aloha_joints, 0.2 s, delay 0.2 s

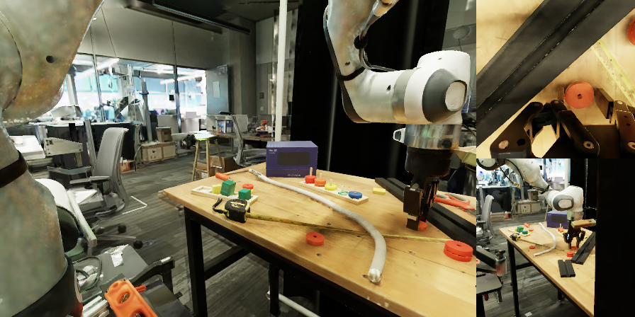R joints -23 40 10 -95 -8 136 -97, 662 -166 14, 0 0 -100, -100 5 0, 42. Camera 53 -282 267, 63 75 -21, 76 -64 -2
[-0.405, 0.703, 0.181, -1.667, -0.140, 2.365, -1.697, 0.49]

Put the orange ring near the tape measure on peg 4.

[-0.405, 0.673, 0.182, -1.675, -0.133, 2.344, -1.690, 0.26]
